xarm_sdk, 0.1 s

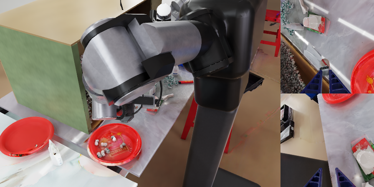R 207 -46 154, -33 75 -57, 77 -14 -62, 20. L 217 189 141, 6 -70 -71, -34 65 -68, 12. Camera -149 772 747, 39 -68 -62, -87 -50 0
right.set_servo_cartesian([207.0, -45.8, 153.6, -132.9, -32.5, 50.0])
right.set_gripper_position(167)
left.set_servo_cartesian([216.6, 189.5, 141.0, -136.4, -11.7, -163.1])
left.set_gripper_position(95)

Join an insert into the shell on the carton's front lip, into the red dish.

right.set_servo_cartesian([207.3, -45.8, 153.6, -133.0, -32.5, 50.0])
right.set_gripper_position(164)
left.set_servo_cartesian([216.9, 203.8, 135.5, -140.5, -14.5, -159.7])
left.set_gripper_position(0)
